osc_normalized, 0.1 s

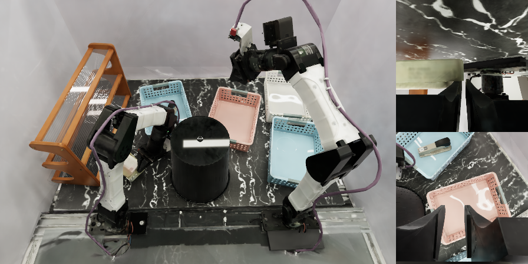R 375 -105 365, 56 62 -55, 79 -61 12, 27. L 193 239 60, -35 36 -86, -68 -73 -3, 2. Camera -199 21 864, 57 0 -82, -2 -100 -1

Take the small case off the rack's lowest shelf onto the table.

[0.000, 0.000, 0.000, 0.000, 0.000, 0.000, 0.42, -0.005, 0.004, -0.037, -0.019, -0.024, -0.003, 1.00]
